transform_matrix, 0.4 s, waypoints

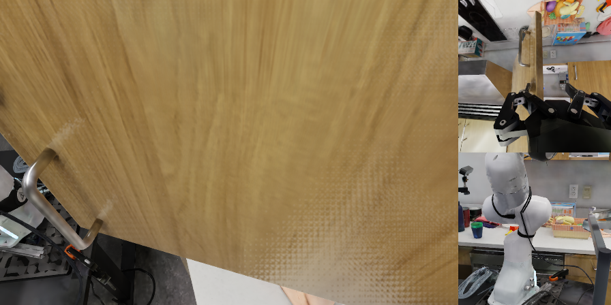R 428 -280 693, 87 5 -48, -6 100 0, 89. Camera 539 -469 800, 8 62 -78, 99 -12 0
matrix: -0.481 -0.057 0.875 0.428 -0.031 0.998 0.048 -0.280 -0.876 -0.004 -0.482 0.693; gripper: 0.089

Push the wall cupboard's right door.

matrix: -0.492 -0.067 0.868 0.455 -0.029 0.998 0.061 -0.227 -0.870 0.005 -0.493 0.692
